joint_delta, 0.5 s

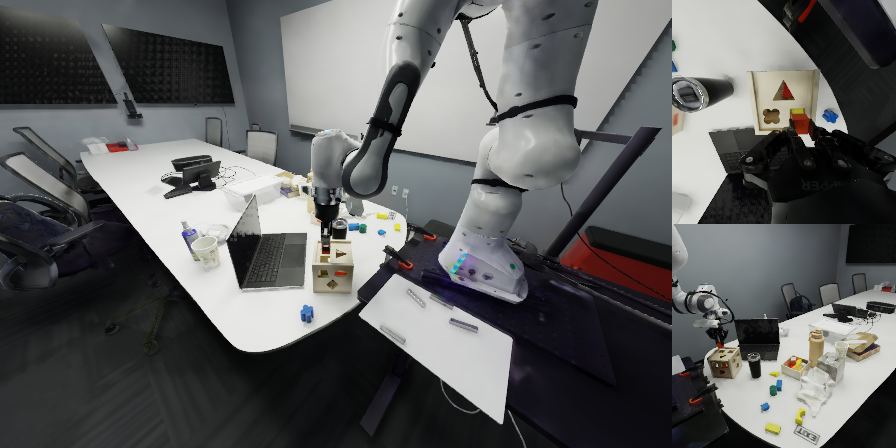R joints 24 13 7 -150 -8 163 -3, 363 233 193, 1 1 -100, -64 77 0, 28. Camera 1 611 610, 55 -64 -54, -75 -66 3

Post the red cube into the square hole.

R507535494516481513504472
